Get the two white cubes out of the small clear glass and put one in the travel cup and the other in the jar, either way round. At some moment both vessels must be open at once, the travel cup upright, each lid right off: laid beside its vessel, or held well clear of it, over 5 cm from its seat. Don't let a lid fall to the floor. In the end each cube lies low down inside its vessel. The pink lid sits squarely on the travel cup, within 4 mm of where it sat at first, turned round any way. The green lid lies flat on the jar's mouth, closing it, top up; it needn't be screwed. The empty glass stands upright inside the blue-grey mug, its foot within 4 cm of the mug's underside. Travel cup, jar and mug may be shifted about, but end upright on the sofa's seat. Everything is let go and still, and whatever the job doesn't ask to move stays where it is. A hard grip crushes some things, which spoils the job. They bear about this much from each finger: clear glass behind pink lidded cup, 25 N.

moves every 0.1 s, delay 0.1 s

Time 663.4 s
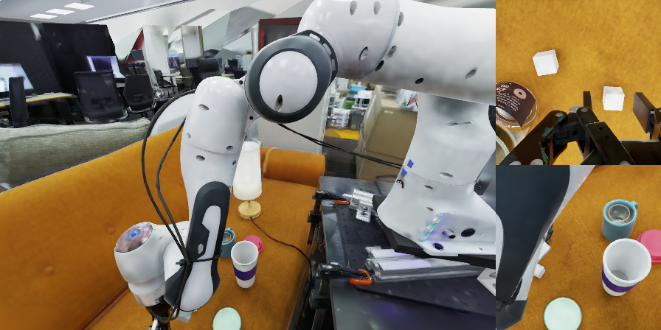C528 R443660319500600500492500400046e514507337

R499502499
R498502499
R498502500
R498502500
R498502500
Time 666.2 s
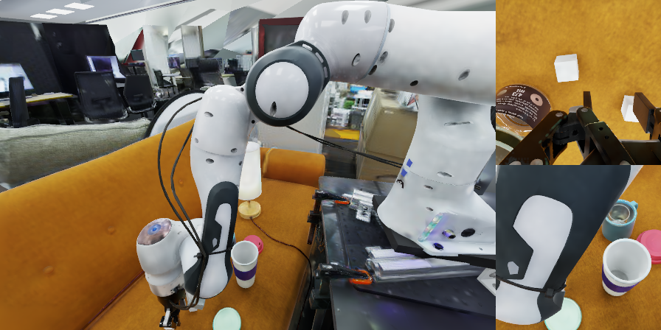C528 R445665327495600499500499400046e515510342

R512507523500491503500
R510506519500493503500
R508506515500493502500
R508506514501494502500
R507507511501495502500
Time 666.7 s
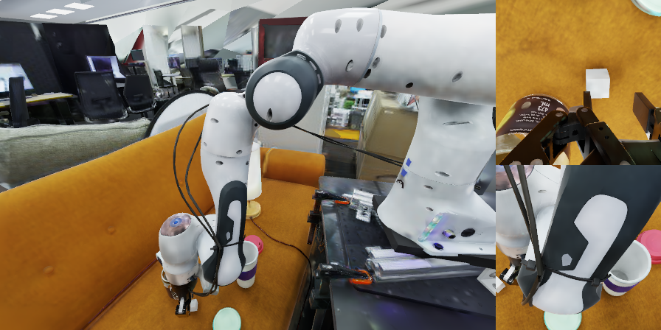C528 R449669334492600499507499400046e516512347

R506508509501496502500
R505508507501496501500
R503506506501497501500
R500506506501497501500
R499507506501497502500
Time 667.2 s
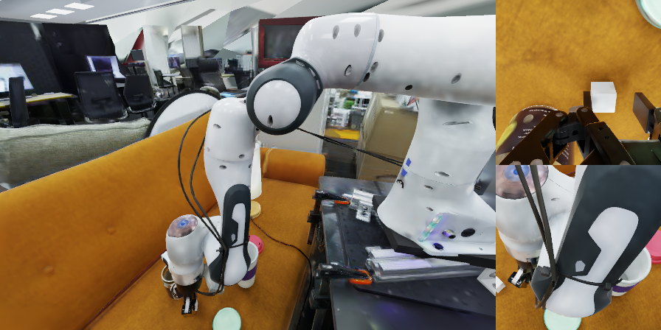C528 R451672336491600498509499400046e516514348

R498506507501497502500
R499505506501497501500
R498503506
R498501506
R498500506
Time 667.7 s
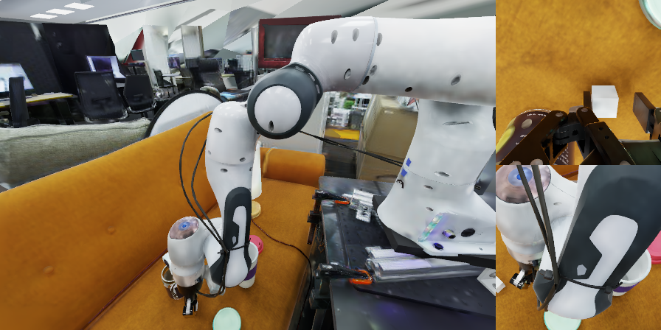C528 R451674336491600498510499400046e516516348

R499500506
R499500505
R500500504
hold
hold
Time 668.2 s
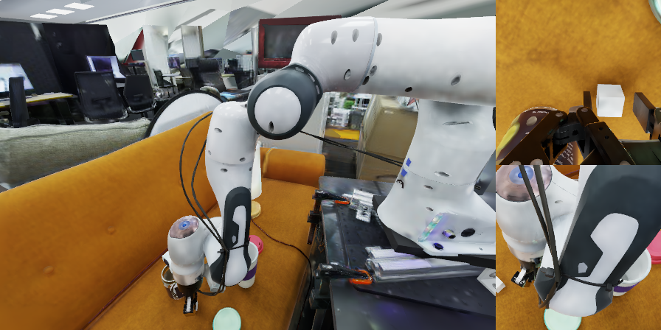C528 R451674337491600499512500401046e517516348

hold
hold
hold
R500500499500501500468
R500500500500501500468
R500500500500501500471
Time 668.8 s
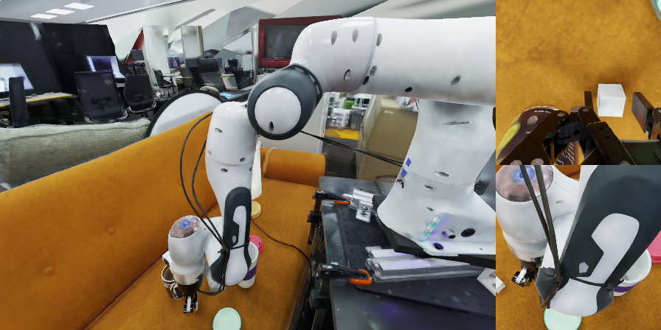C528 R450674337490600499512500401039e517516348

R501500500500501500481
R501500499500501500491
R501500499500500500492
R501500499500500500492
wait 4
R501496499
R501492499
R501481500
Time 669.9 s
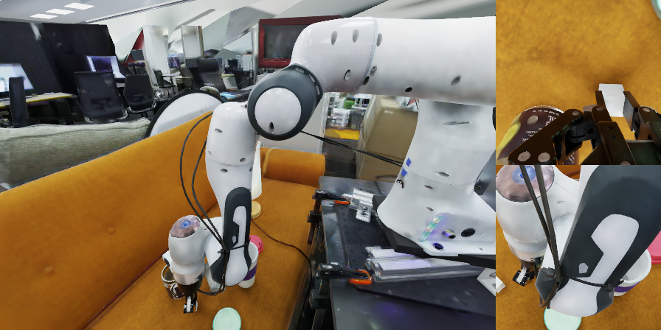C528 R450674337490599499512500401024e516516348

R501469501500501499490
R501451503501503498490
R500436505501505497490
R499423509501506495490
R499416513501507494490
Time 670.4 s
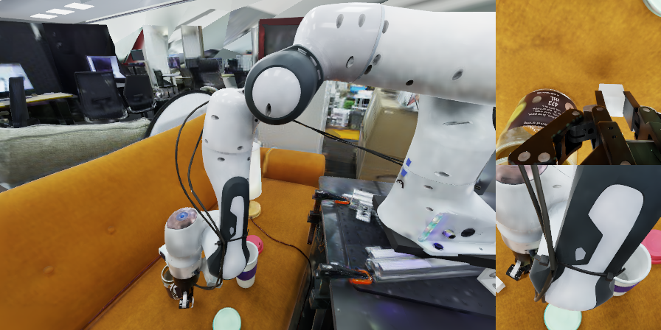C528 R448665337488599498510499401023e516508348

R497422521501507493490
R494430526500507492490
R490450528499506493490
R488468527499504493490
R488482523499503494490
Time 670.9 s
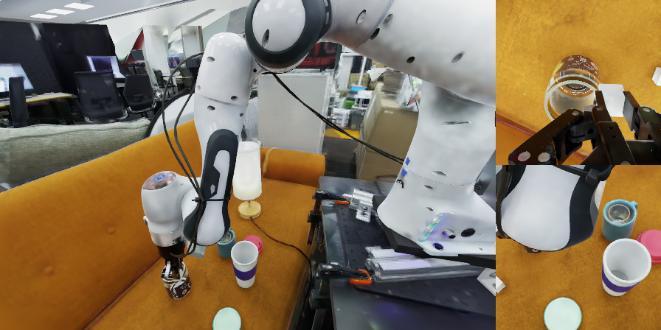C528 R442642345493600501501501400023e517489353

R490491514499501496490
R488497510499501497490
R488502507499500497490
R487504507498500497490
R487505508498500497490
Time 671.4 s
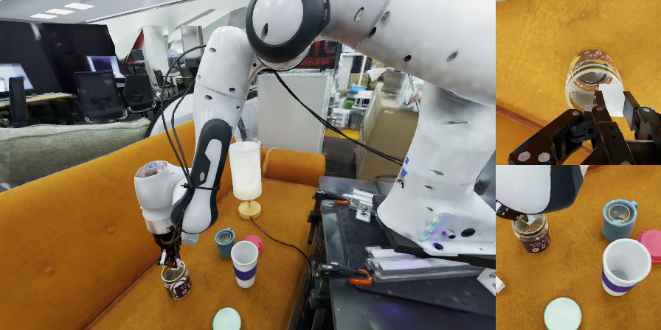C528 R438639351495600501498501400023e518489356

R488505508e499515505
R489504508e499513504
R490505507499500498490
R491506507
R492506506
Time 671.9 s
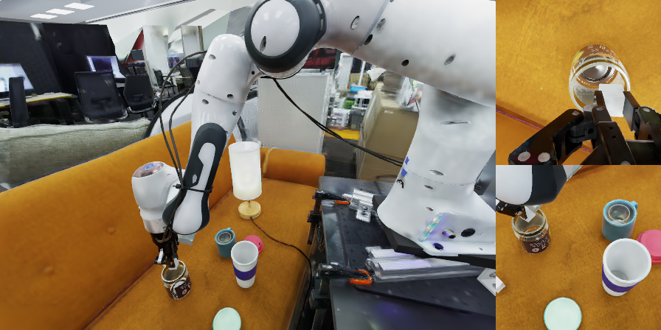C528 R436641353496600500497500400023e518492357

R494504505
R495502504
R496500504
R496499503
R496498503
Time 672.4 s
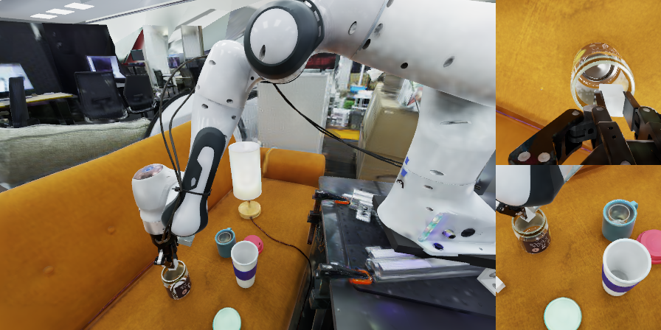C528 R435643353496600500497500400023e517495357

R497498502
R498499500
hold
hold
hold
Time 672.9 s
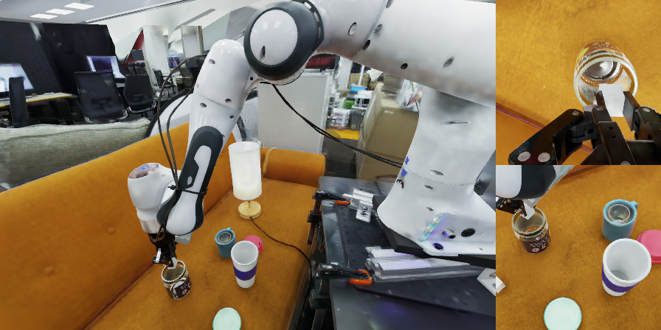C528 R434643354498600501498501400023e517495357

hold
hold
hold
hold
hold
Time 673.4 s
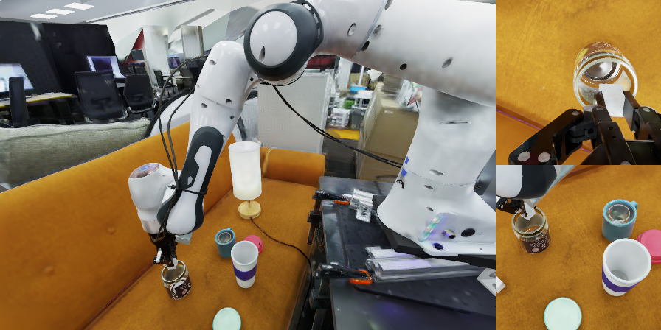C528 R434643354498600500498500400023e518496357

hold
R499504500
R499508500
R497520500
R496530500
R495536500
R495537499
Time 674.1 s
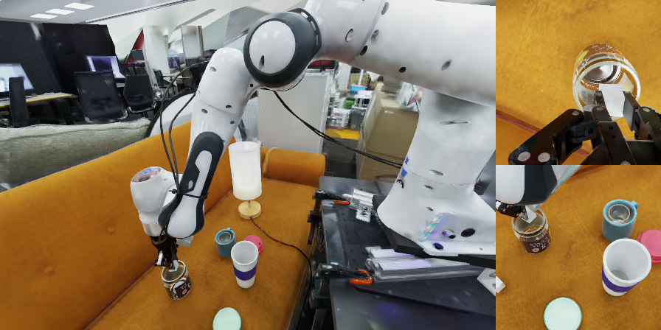C528 R434646354498600499498499400023e517498357

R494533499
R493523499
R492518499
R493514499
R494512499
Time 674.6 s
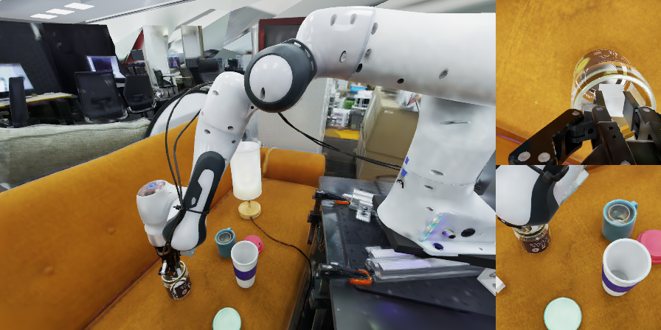C528 R434657354498600499498499400023e517509357

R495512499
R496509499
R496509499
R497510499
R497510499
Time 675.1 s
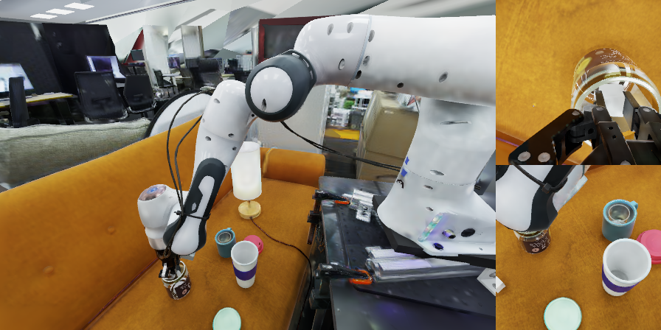C528 R434660354498600499498499400023e518513356

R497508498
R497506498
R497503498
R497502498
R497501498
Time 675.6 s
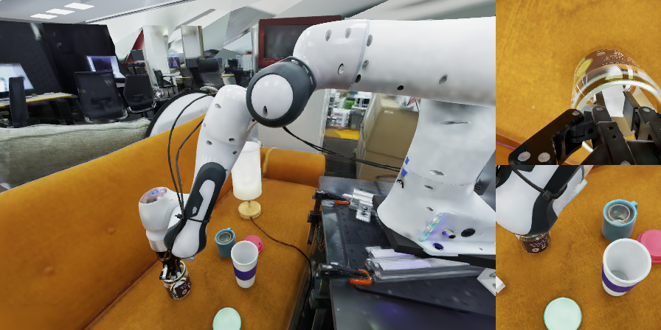C528 R434662354498600499497499400023e518516356

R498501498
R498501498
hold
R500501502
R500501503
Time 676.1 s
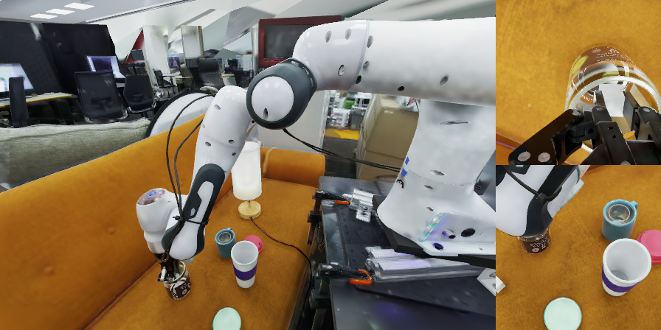C528 R433663353498600499498499400023e518516355

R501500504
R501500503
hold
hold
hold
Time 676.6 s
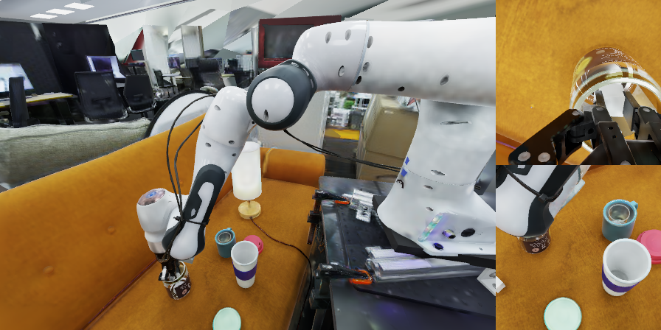C528 R433663354498600500498500400023e518517355

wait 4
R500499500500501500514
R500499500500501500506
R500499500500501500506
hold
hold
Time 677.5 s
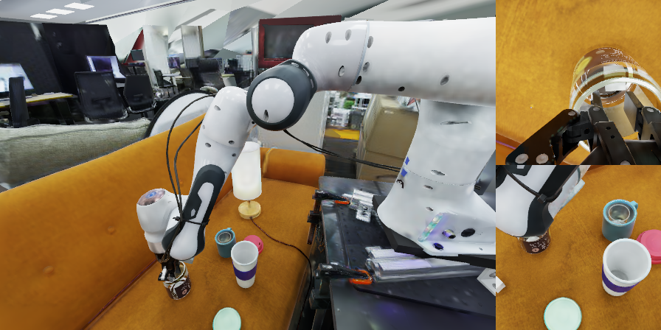C528 R433663354498600500498500400029e518517354

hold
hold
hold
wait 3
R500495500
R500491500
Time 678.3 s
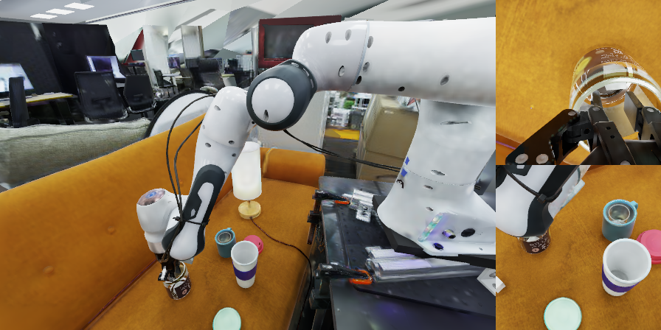C528 R433663354498600500497500400029e518516354

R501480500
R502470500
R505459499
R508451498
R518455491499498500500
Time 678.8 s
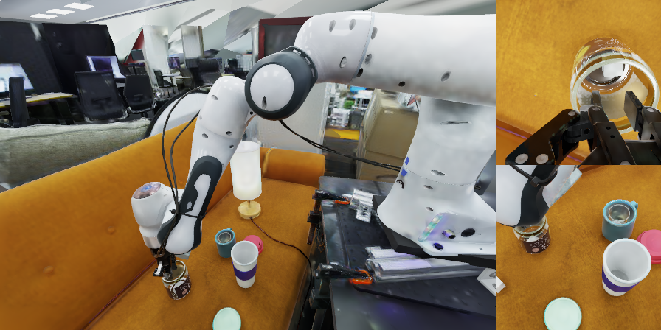C528 R431656354497600500497500400029e517510355

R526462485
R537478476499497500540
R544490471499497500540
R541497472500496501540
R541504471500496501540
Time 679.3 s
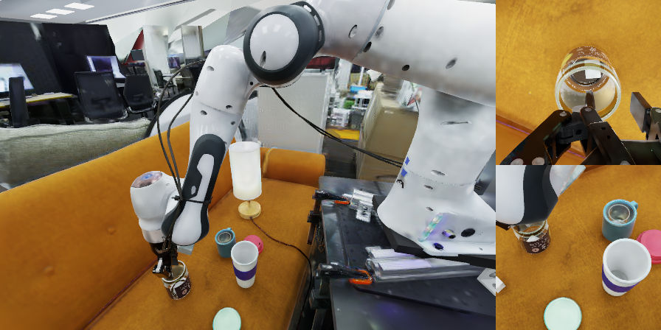C528 R437646347497600499498499400045e517496354

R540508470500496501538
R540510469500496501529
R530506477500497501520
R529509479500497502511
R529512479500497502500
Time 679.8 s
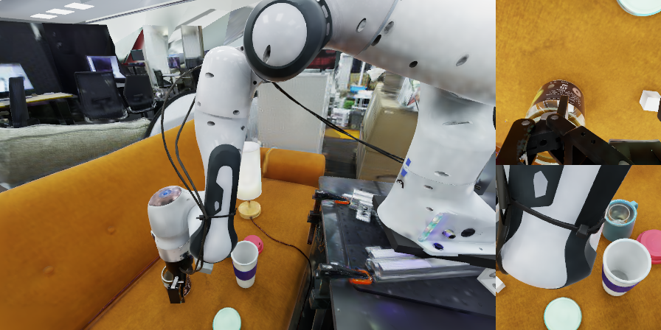C528 R450651337496600499500499400088e516493348

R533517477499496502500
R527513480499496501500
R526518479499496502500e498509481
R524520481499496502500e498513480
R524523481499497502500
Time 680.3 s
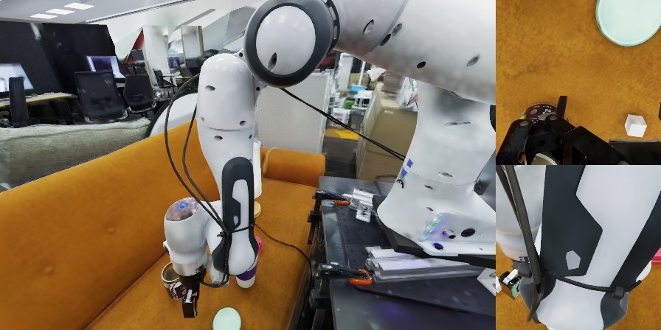C528 R459656331495600499502499400089e515494341

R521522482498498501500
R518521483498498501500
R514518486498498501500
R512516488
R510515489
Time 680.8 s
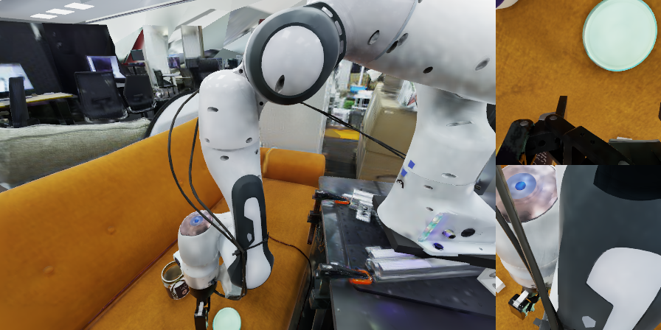C528 R466662327494600499504499400089e514498336

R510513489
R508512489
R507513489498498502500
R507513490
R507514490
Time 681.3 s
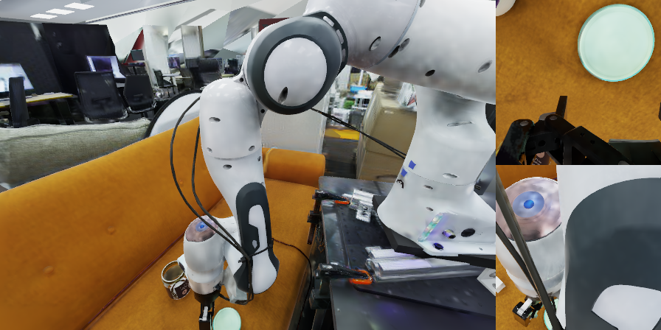C528 R468664326493600499505499400089e514500334

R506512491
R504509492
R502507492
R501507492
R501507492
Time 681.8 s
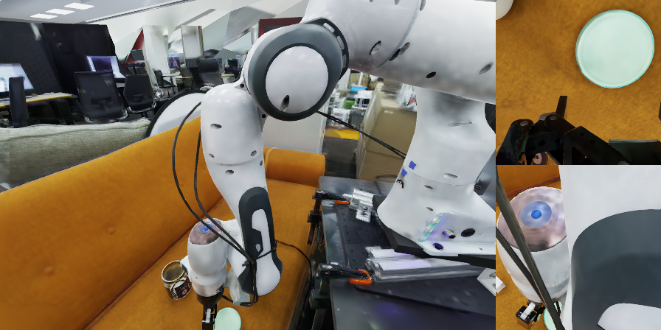C528 R469666325493600499505499400089e514502333

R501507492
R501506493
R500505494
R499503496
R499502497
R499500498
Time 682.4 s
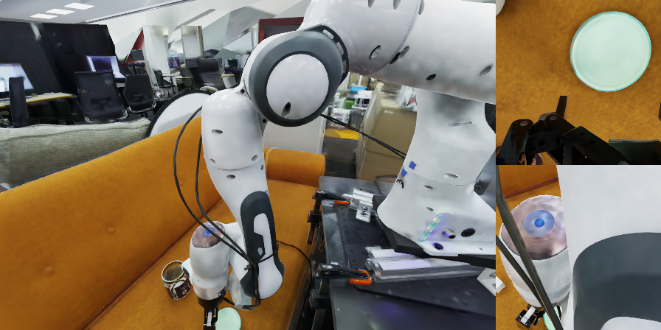C528 R470668324492600498506498400089e514503332

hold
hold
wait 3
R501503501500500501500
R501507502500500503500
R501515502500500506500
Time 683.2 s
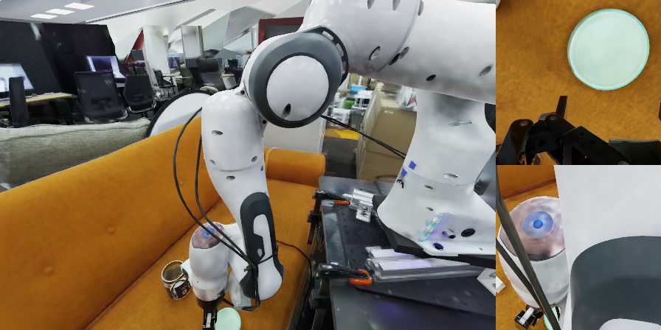C528 R469668323491600497506498400089e514504332

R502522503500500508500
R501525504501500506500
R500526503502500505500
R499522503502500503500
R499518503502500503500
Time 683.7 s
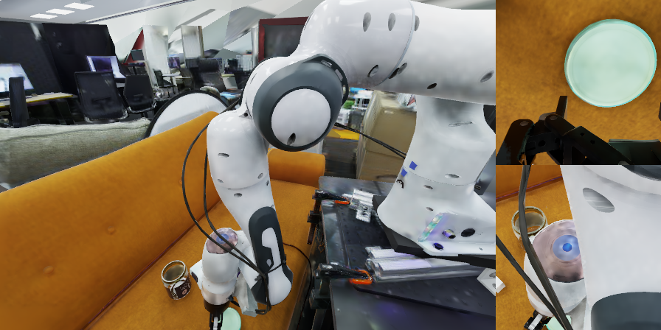C528 R471675323486599495506496400089e515511330

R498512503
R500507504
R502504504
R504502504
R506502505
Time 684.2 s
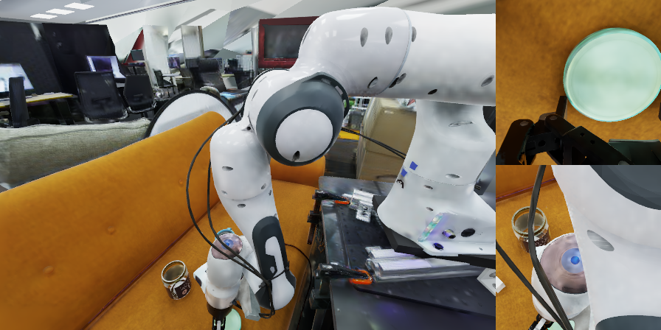C528 R472678323485599495506496400089e516516330

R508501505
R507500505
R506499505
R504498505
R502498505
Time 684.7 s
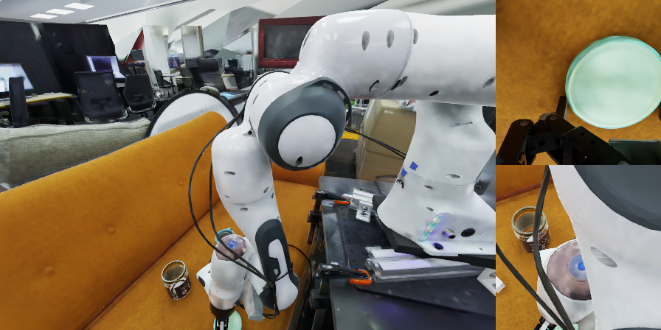C528 R474679323484599495506496400089e516517329

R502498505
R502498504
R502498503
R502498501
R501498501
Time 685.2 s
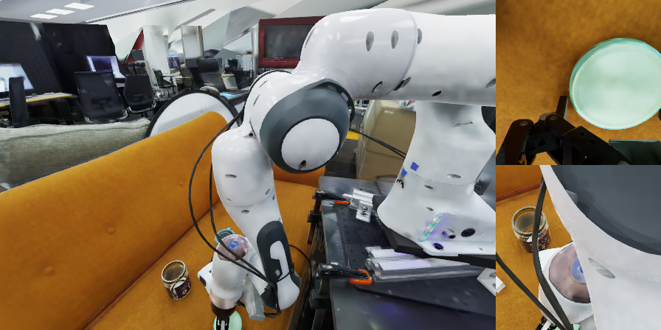C528 R474679324484599497506498400089e516517327

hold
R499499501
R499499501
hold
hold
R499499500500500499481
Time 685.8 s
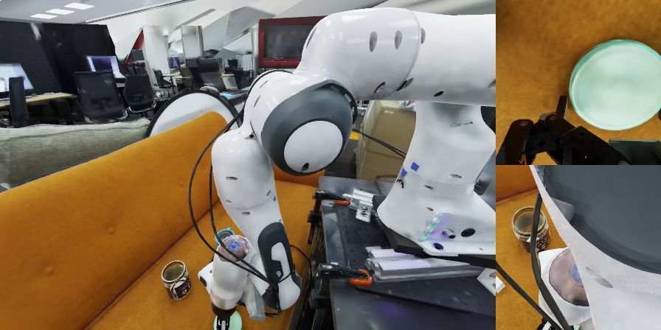C528 R475679324484599497506498400089e516516326

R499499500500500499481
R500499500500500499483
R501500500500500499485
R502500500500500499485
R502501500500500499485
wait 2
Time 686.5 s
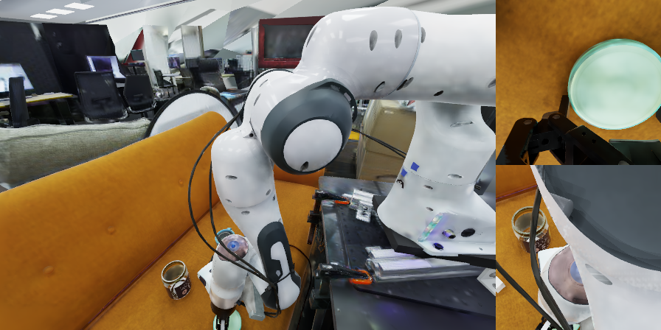C528 R474679324483599498506498400085e516516326

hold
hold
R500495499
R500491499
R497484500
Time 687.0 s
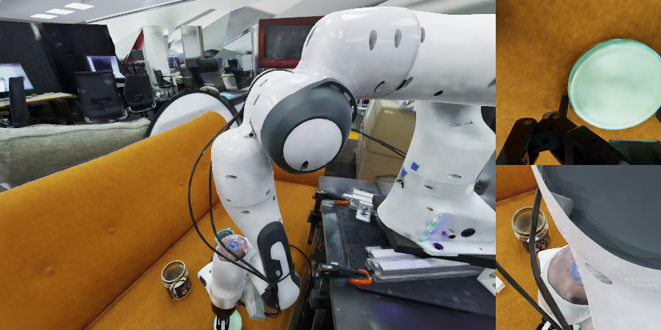C528 R475679324484599498506498400085e516515326

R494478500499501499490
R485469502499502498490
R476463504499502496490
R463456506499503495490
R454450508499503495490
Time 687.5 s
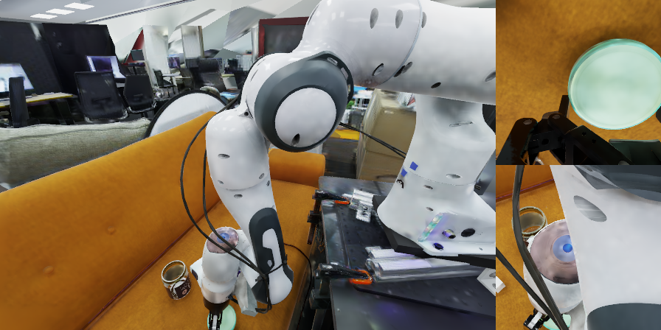C528 R469671324486599497503498400085e515508330

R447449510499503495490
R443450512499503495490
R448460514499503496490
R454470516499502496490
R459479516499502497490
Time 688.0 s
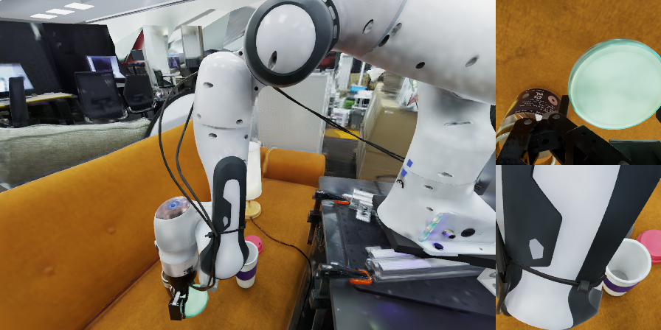C528 R450651329492600497496496400085e515494343

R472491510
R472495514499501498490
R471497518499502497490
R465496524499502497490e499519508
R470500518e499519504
